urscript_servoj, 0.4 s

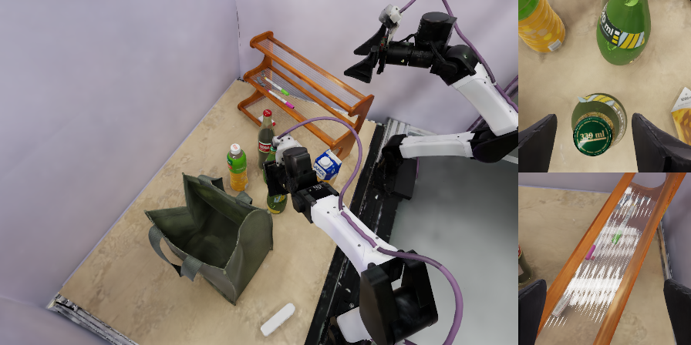R joints -13 40 68 -37 -11 -8, 244 -328 398, 99 -2 -17, 0 -99 11, 90. L joints -42 88 63 -11 0 0, 322 8 176, 59 -54 -60, -68 -73 -1, 58. Camera 177 438 874, 25 -50 -83, -90 -44 0
servoj([-0.2222, 0.6978, 1.1821, -0.6445, -0.1998, -0.1408]) # right
rq_move(0) # right
servoj([-0.7389, 1.5369, 1.1002, -0.1862, -0.0069, 0.0040]) # left
rq_move(92) # left

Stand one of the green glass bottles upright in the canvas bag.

servoj([-0.7377, 1.5552, 1.0934, -0.1560, -0.0119, 0.0018]) # left
